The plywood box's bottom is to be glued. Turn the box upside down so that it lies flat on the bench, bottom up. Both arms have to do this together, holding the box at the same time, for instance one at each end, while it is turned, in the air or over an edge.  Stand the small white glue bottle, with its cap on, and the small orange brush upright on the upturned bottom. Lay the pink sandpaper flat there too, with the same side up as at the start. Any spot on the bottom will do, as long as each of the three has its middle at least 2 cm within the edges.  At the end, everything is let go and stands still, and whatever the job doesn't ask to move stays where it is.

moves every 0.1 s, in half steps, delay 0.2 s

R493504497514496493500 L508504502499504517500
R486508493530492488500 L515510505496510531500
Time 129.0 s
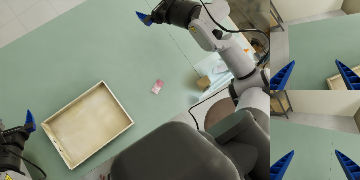C579 R507697376439556556567500574102e591673288 L387705267475559577595498532103e449696180

R474518481533486487500 L533516500497514534500e532496438
R473522478531484486500 L538514494497516534500e530488419
R472522480530480488500 L548520478499518535500
R469522481527476490500 L553516472505520531500
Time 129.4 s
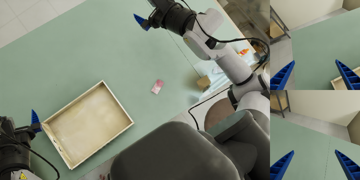C579 R504697375439549563561479576102e592675285 L390706267468554578595519526103e455696172

R475524484521474492500 L559516464511520527500e549458392
R476522484518470491500 L559512459515520525500e532438380
R482520487513468491500 L564514453515522520500
R481516489510468494500 L560510453515520516500
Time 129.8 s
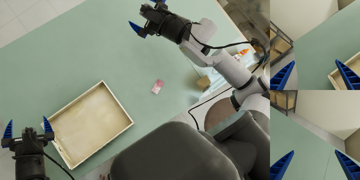C579 R498700372432541561548462579102e593676282 L398706264468542585591538516103e464692156

R485512490506470496500 L554506455512514508500
R485512489504474497500 L552500456510512502500
R490510489500478504500 L537494454516514494500
R489510486497480512500 L525484448526516488500e597530524
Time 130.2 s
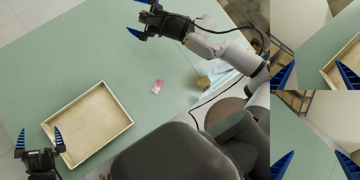C579 R492703368419539544525455586102e598664291 L411706255476526594586550508103e463675135

R492508485492482521500 L500468440535512481500e578536532
R493504488490488526500 L478468443534506479500
R494502488486494529500 L468470456529504476500
R493502486485496531500 L461468461526502473500
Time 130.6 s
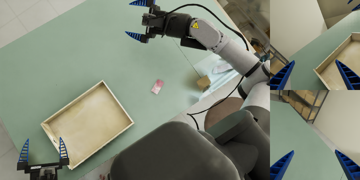C579 R490704364410532530515458589102e594668290 L416702245489510599592540506103e473677136

R494500484481500531500 L456466472523498471500
R495500482478504532500 L449466481521496470500
R494498480477508531491 L448464493517496468491
R493500477472510527491 L444466502512494466491
